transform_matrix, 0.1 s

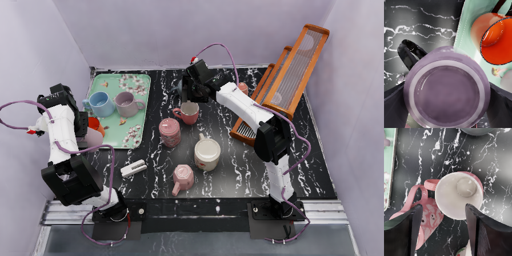R 421 36 167, 54 37 -76, 20 -93 -30, 58. L 239 435 175, 2 35 -94, 98 17 8, 85. Camera -179 20 953, 50 1 -86, 0 -100 -1
right matrix: 0.816 0.204 0.541 0.421 -0.010 -0.930 0.366 0.036 0.578 -0.304 -0.757 0.167; gripper: 0.058
left matrix: -0.183 0.983 0.018 0.239 0.923 0.165 0.347 0.435 0.338 0.080 -0.938 0.175; gripper: 0.085

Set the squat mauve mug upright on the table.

right matrix: 0.847 0.231 0.479 0.416 -0.086 -0.829 0.553 0.065 0.525 -0.509 -0.682 0.175
left matrix: -0.243 0.965 0.097 0.251 0.965 0.231 0.121 0.405 0.094 0.123 -0.988 0.192; gripper: 0.044
